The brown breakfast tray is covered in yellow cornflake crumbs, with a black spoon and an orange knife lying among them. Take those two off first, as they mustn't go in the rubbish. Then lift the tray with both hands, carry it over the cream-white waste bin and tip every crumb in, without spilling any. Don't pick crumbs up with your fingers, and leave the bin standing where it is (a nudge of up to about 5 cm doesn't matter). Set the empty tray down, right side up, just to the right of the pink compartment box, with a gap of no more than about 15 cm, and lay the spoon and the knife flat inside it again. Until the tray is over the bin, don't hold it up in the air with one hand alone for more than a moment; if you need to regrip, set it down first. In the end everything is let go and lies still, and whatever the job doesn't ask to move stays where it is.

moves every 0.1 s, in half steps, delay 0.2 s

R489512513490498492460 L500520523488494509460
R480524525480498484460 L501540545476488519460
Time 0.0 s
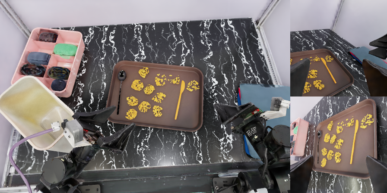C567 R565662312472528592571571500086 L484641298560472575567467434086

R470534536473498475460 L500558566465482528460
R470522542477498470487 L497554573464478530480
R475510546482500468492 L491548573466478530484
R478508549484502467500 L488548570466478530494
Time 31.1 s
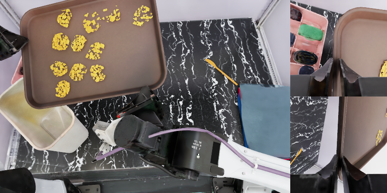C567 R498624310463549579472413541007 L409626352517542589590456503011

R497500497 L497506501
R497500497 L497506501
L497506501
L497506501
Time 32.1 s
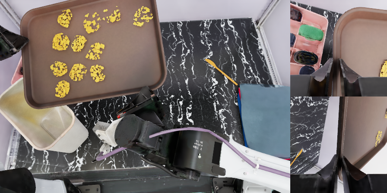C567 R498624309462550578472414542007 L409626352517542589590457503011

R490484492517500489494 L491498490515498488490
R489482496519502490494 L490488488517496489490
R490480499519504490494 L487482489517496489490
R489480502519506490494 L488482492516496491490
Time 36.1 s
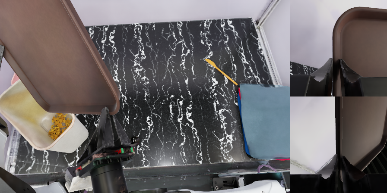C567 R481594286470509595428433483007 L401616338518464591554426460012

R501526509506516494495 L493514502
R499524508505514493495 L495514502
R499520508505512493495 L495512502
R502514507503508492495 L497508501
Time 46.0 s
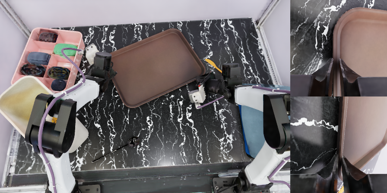C567 R555710361435563542464425555007 L456709371485566574586471543010

R480506501496500505494 L491506495495500507490
R484506498494500504494 L493506495496502505490
R484506496494500504494 L493506495
R486506497494500504494 L496506494
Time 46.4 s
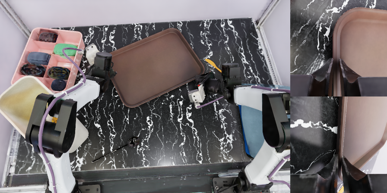C567 R554710362434561543465424554007 L455709371483565574586473543011

R486506497494500504494 L496506494
R486506497494500504494 L496506494
R489506496494500504494 L498506495
R489506496495500502494 L498506495
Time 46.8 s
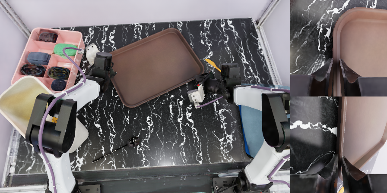C567 R554710362433561543465424554007 L455709371482565574587475543011

R489506496495500502494 L498506495
R489506496495500502494 L498506495
R489506496495500502494 L499506496
R489506496495500502494 L499506496
R489506496495500502494 L499506496
R489506496495500502494 L499506496
R489506496495500502494 L499506496
R489506496495500502536 L499506496496500499532
R489506496495500502536 L499506496496500499532
R489504496495500502531 L499506496497498497528
R500500500500500500500 L500500500500500500500
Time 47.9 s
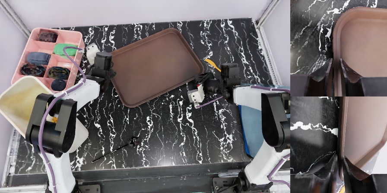C567 R553709362433560544465422552025 L454710371481565573588478542026

R500500500 L500500500500500500500
hold
L506500502502498494500
L508500503503496491500
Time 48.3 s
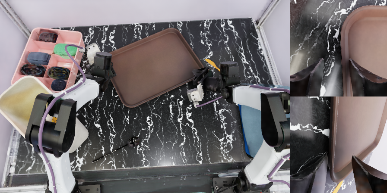C567 R552708364432559544464421549041 L452710370478566572591486540042

L508500501503494491500
L508502501504494489500
R501512490489504502500 L508502501504494489500
R502522482482506504500 L508502501504494489500
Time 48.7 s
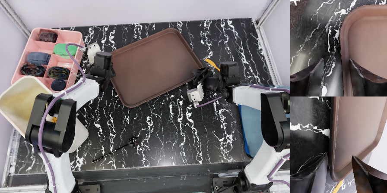C567 R552708364432559544464421549041 L451710370478566572591488539042

R504512476482506504500 L520492503507488475500
R509502469482506504500 L532484505509484463500
R512480460482506504500 L530458504510488467500
R518458449482506504500 L526432503508494473500
R522434457481510506500 L535410491505506480500
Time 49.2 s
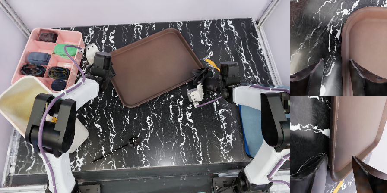C567 R552708363432559544464421550041 L451710370477566571588483544042

R523410476485514507500 L543388479504518484500
R525404507487524512500 L558384463506532489500
R532400530488532515500 L571386451509546493500
R527412537497528514500 L568408465511542493500
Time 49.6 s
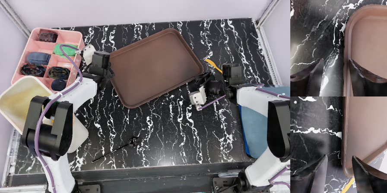C567 R554706355434566536465430562042 L451707366478571567587483547042

R530420536495532515500 L574432452508548496500
R530424534494534517500 L581442446505554498500
R527422537498530516500 L573450452506548496500
R529420544500532517500 L576436449508552494500
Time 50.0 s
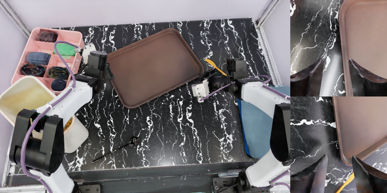C567 R557702356436568536476438574042 L454699358486572568593485535042

R531424545498534516500 L578428449513554494500
R526428541501528515500 L571436455513548494500
R529434544499532515500 L576440447510552495500
R531444543495534515500 L576442442510554495500
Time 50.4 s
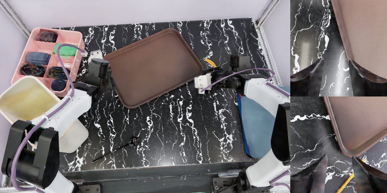C567 R561700358439569539489444582042 L458698348496575566598490518042

R526450539497530514500 L567450450511548493500
R529458542495532515500 L568450440511552493500
R533466539490534516500 L572450436512554491500
R529466538495530515500 L566454447512548491500
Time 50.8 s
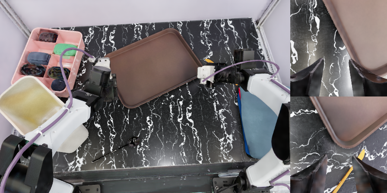C567 R564697360441570541502451587042 L463696339505577563600494500042

R532464541493532514500 L568456440510552491500
R532462541492534516500 L568456435510556491500
R526460541497528514500 L561462443510548491500
R529460542495532515500 L562464433510554491500
